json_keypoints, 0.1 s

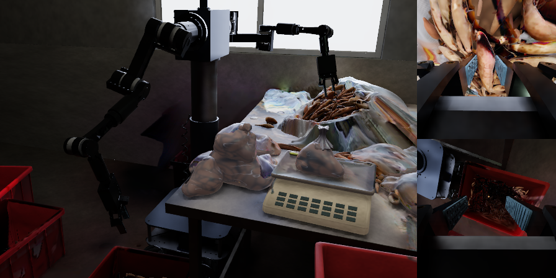R 17 -773 -128, 13 25 -96, 37 -91 -19, 68. L 672 274 191, 23 -28 -93, 96 24 16, 33. Base. Camera 709 -1779 641, -32 88 -34, 94 34 0
{"right": {"points": [1.5, -803.5, -13.2, 0.8, -733.3, -120.0, 33.6, -813.4, -136.5]}, "left": {"points": [644.9, 308.2, 302.5, 697.2, 280.5, 194.8, 646.7, 268.0, 186.4]}, "base": [0.0, 0.0, 0.000]}

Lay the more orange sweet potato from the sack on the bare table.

{"right": {"points": [1.5, -803.5, -13.2, 0.4, -732.5, -119.9, 34.0, -814.5, -136.8]}, "left": {"points": [646.1, 307.8, 313.5, 696.0, 279.3, 205.5, 650.3, 268.1, 197.9]}}
